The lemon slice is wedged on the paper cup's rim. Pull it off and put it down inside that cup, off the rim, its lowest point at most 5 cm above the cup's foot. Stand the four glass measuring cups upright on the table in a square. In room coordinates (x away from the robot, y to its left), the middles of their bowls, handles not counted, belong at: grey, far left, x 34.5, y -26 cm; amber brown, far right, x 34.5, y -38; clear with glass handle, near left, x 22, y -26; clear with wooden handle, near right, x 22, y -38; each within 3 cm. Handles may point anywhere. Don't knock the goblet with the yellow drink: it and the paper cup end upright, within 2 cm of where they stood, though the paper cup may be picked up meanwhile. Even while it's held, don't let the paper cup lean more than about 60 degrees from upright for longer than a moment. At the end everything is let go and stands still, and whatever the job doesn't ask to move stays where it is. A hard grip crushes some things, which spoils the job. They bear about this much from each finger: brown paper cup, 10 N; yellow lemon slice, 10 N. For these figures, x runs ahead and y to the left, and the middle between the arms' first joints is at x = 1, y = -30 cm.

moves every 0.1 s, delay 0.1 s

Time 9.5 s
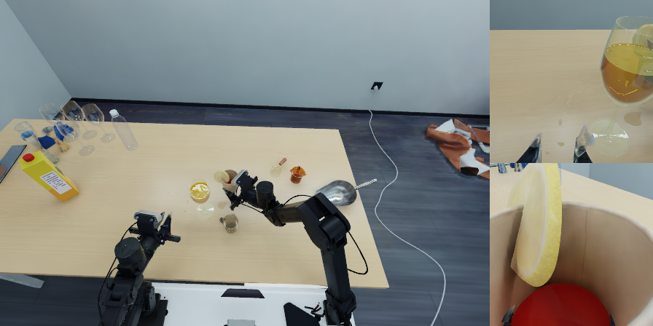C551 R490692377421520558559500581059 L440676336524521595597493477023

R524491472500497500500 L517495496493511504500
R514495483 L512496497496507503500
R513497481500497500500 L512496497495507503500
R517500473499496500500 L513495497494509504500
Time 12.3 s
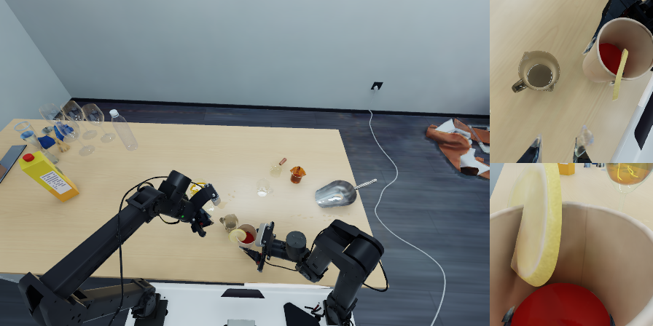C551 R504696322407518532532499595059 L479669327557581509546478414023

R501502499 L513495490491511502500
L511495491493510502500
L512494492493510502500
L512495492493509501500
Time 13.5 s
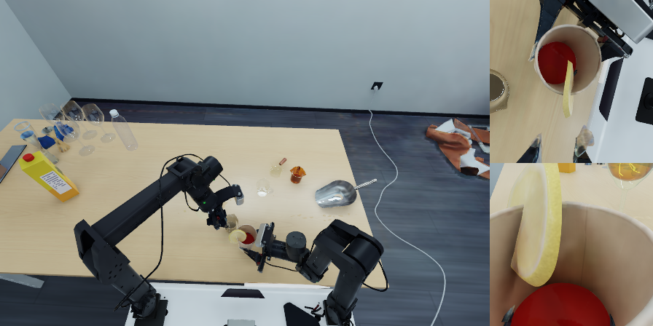C551 R504697322407519531532500595059 L491667323547585476523462411023

L500496496
L501497496
L501497497
L501497497
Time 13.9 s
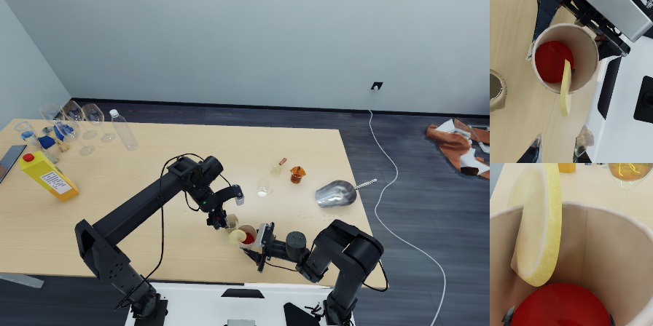C551 R504697322407519531532500595059 L491667323546585475523461411023

L500498498
hold
hold
hold
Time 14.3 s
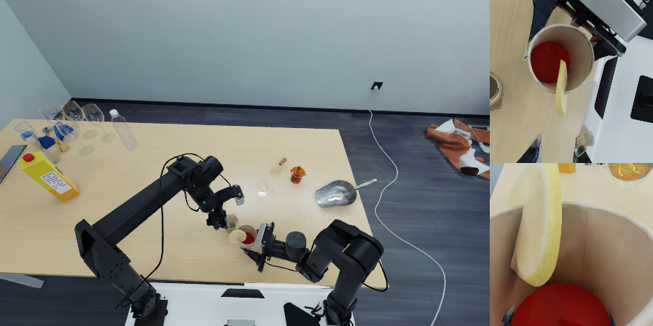C551 R504697322407518531532500595059 L491666322547584474522460411023

hold
L509510499500501499500
L517520498500503500500
L520525497
L517524497501501500500
L511517498
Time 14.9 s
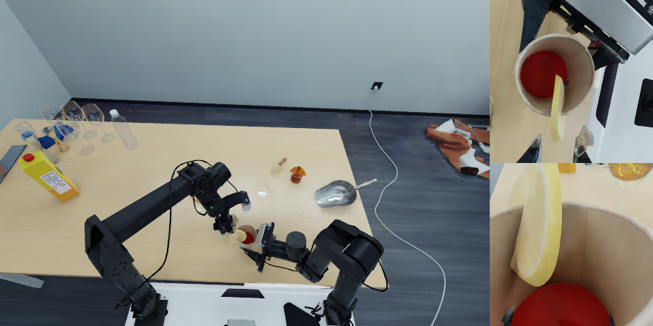C551 R504697322407518531532500595059 L496673320546584471518459410023

L508513500
L504508502501499500489
L501505502501499501489
L500503501500499501488
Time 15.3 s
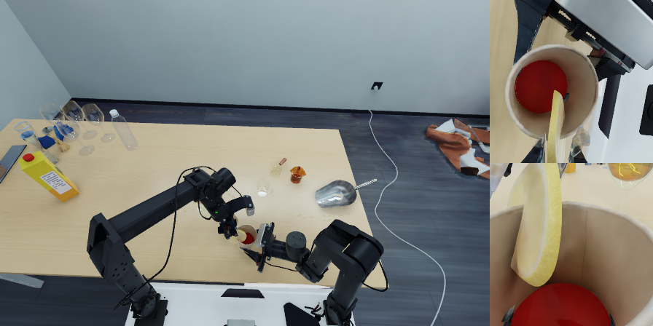C551 R504697322407518531532500595059 L499676319547584472518460410016

L500503501500499501493
L500502501
L500502500
R500500502
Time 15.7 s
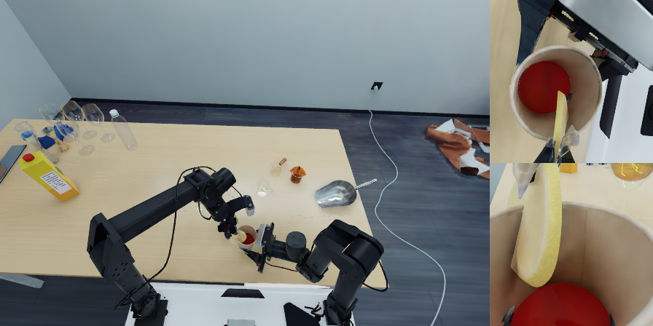C551 R504697321407519531531500595059 L499677320546584472518460410005

hold
R500499502 L499499501
R500499502 L499497502
L498493503
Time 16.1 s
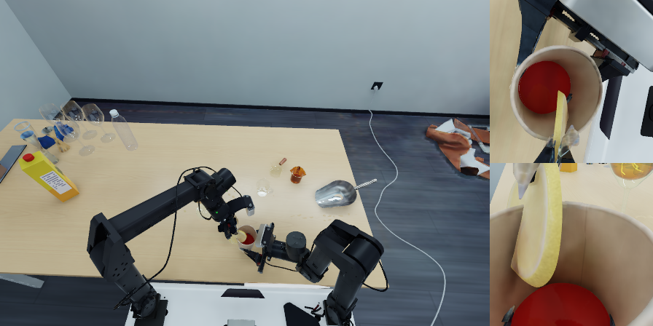C551 R504697322407519531531500595059 L499677320546584472519460410005

L497489504
L496485505
R501504498 L496482506
R500503498 L495483506
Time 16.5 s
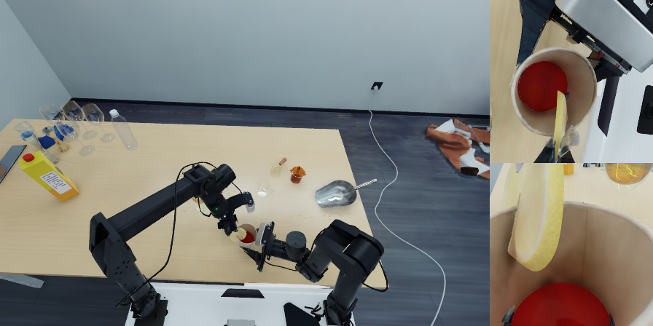C551 R504696322407518532533500594059 L499673321546584472519460410005

L495485504
L497491502
L498496500
hold
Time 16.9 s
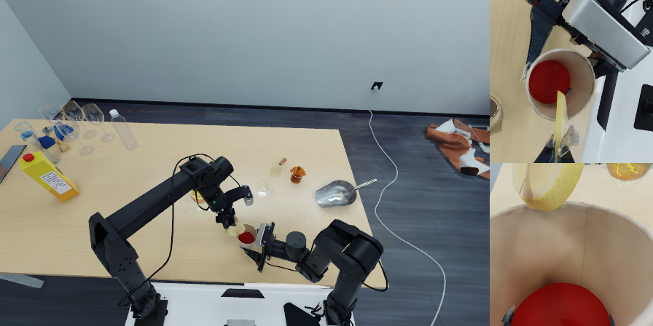C551 R504697322407519532533500594059 L497668323546584473520460410005

hold
L499498500
hold
hold
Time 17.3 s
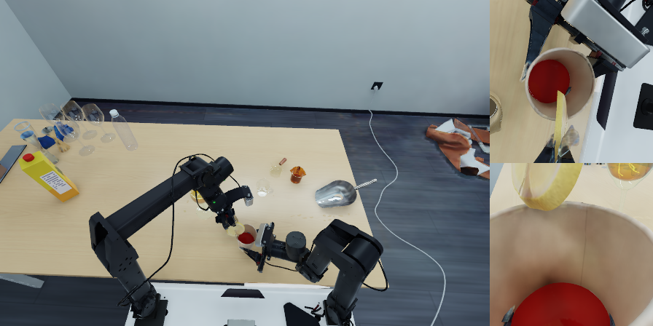C551 R504697322407519532532500595059 L497668323546584472520460411005

hold
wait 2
L507497498503499503500
L513495497506498507500
L515496497510496512500
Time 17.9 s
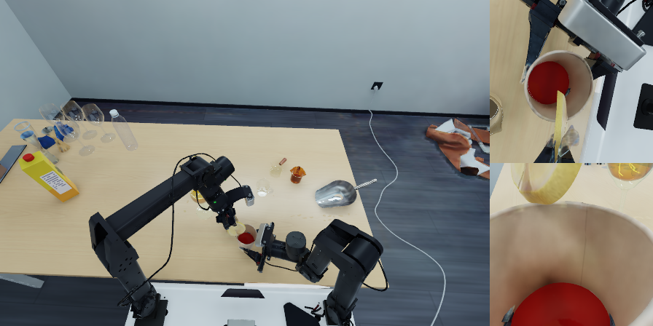C551 R504697322407519532532500595059 L499667323545586474519462409005

L512499499513494515500
L509503500514493516500
L508505501514493516500
L506510502512493515500
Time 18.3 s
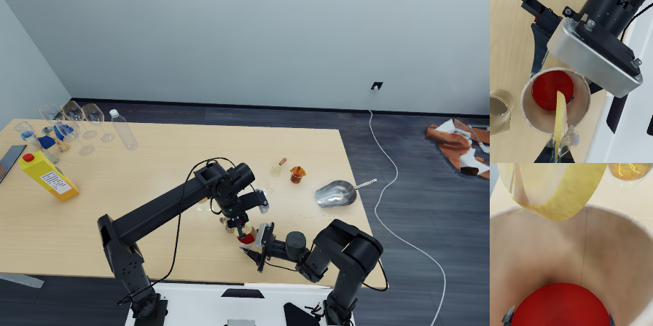C551 R504697322407519532532500595059 L505666321531595489527481406005

L505513502510494512500
L503523503507495507500
L503531504504497503500
L503531505503498501500
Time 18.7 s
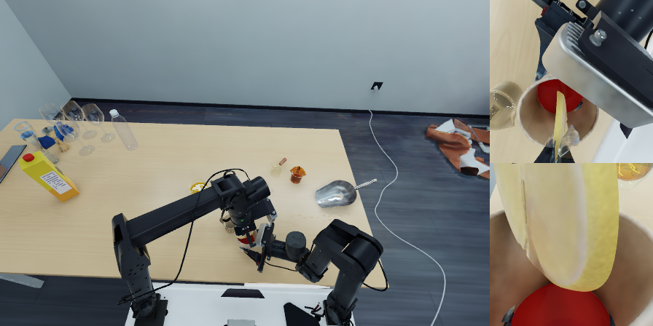C551 R504697322407519531532500595059 L507673320519598499532493406005

L501526504503499500500
L500518504503499500500
L500512504
L499506503
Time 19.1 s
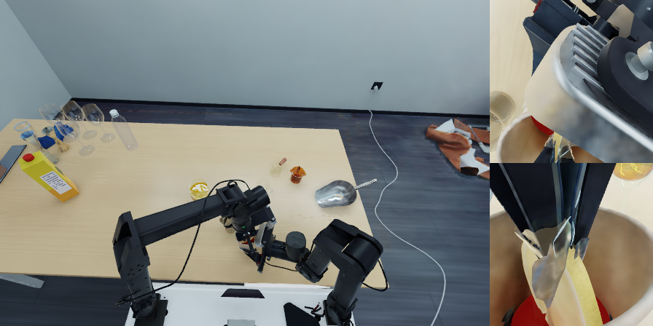C551 R504697322407519531532500595059 L508683320518598499533493406005

L499504503
L498502503
L498501503
L498500503502499501508
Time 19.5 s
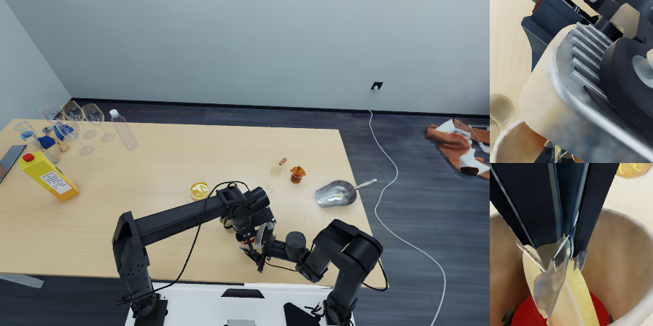C551 R504697322407519531532500595059 L508684320519598500533494406005

L498499503502499501508
L498499503502499501506
L499498502
L498485501
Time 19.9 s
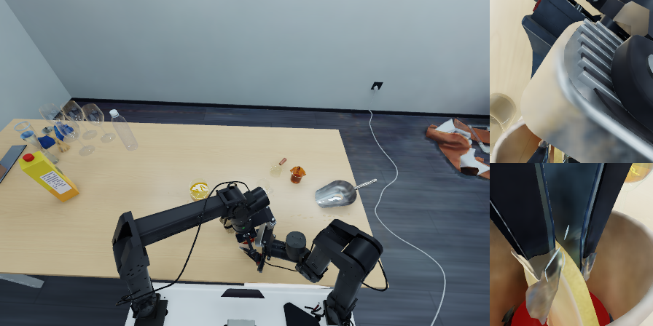C551 R504697322407518532532500595059 L507684320518598500533494406013

L497472501
L496461501
L494457499
L494474499
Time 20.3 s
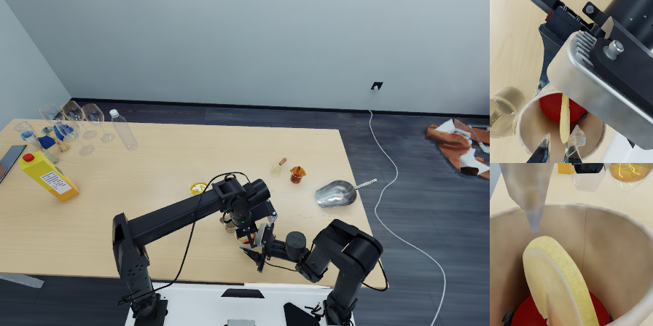C551 R504697322407518532532500595059 L508672321520598502533495406013

L495494498
L497503500
L499502501
hold
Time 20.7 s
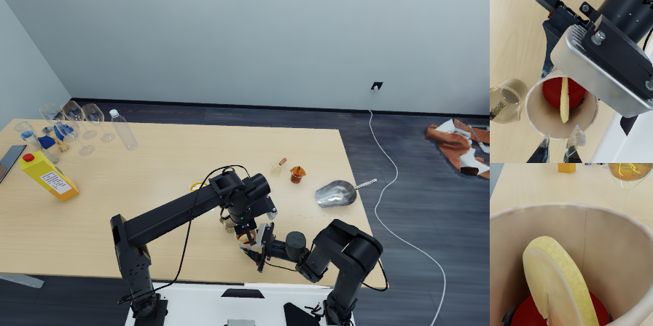C551 R504697322407518531532500595059 L507668320519598501533495406013

hold
hold
hold
hold
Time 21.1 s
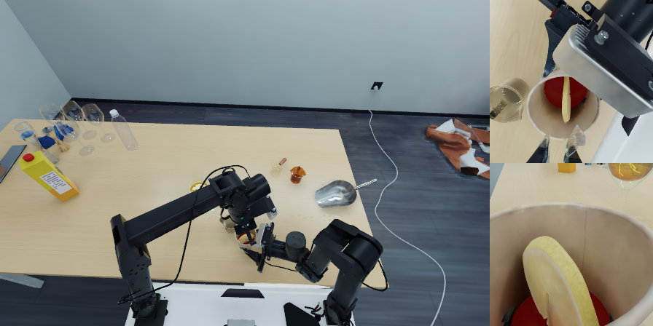C551 R504697322407518531532500595059 L506668320518598502533495406013

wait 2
R508497511500501500500
R516494522500503500500
R516490529500503500500 L494500502502498498500
R512490529500501500500 L487501503504496496500
